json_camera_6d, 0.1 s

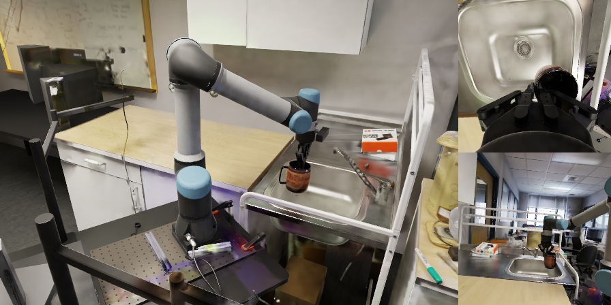R 295 46 1346, 0 90 44, -50 38 -78, 9. Camera 748, 0 -90 -44
{"arm": {"position": [0.295, 0.046, 1.346], "rotation": [0.868, 0.219, -0.446, -0.497, 0.381, -0.780], "gripper": 0.009}}

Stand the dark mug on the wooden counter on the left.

{"arm": {"position": [0.233, 0.020, 1.404], "rotation": [0.987, 0.083, -0.136, -0.159, 0.440, -0.884], "gripper": 0.000}}
